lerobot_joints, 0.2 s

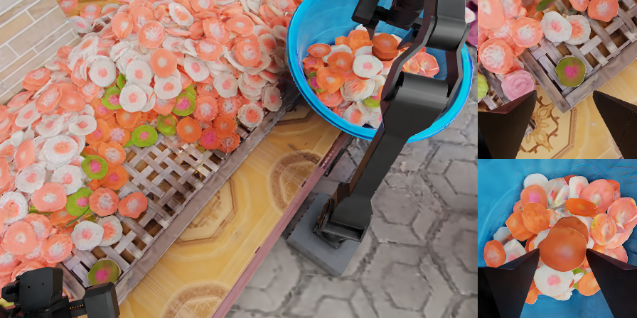R joints -70 117 118 -80 2 10, 144 -636 164, 4 -20 -98, -98 -18 0, 59. L joints 0 88 64 -49 13 38, 326 194 91, 28 -22 -94, -64 -77 -1, 72. Camera 97 -2 696, 24 -32 -92, -80 -60 0
{"right_j1.pos": -69.9, "right_j2.pos": 117.1, "right_j3.pos": 118.3, "right_j4.pos": -79.6, "right_j5.pos": 1.9, "right_j6.pos": 9.9, "right_grip.pos": 69, "left_j1.pos": 0.3, "left_j2.pos": 88.1, "left_j3.pos": 64.0, "left_j4.pos": -49.4, "left_j5.pos": 12.7, "left_j6.pos": 38.5, "left_grip.pos": 84}

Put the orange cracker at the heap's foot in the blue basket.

{"right_j1.pos": -71.7, "right_j2.pos": 119.9, "right_j3.pos": 119.4, "right_j4.pos": -78.2, "right_j5.pos": 1.8, "right_j6.pos": 9.3, "right_grip.pos": 65, "left_j1.pos": 0.3, "left_j2.pos": 88.1, "left_j3.pos": 64.0, "left_j4.pos": -49.4, "left_j5.pos": 12.7, "left_j6.pos": 38.5, "left_grip.pos": 85}
